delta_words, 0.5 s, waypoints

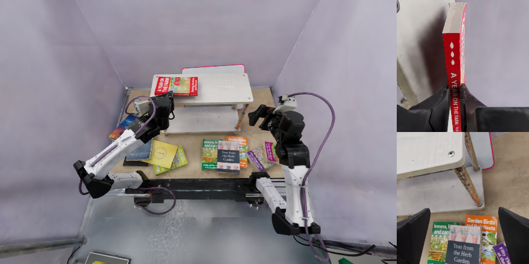R 269 590 416, -10 30 95, 96 27 2, 88. L -134 557 511, -15 22 96, 2 -97 22, 13. Camera 952, -1 87 49, 100 1 0

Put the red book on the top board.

R tipaway 0 L left 10 down 20 away 6 tipaway 1 ccw 2 tipright 1 close 13
